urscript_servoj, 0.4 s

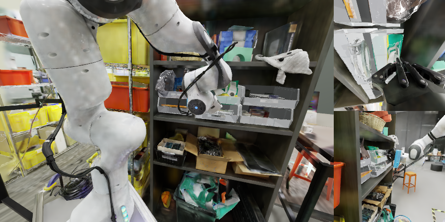R joints 31 -19 -41 -144 141 131 -71, 610 -20 -163, 94 33 10, -10 -4 99, 9. Camera -103 -375 -81, 66 69 -29, 73 -69 4
servoj([0.5359, -0.3272, -0.7162, -2.5130, 2.4645, 2.2914, -1.2322])
rq_move(229)

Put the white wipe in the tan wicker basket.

servoj([0.5370, -0.3264, -0.7017, -2.4984, 2.4658, 2.3308, -1.2169])
rq_move(255)
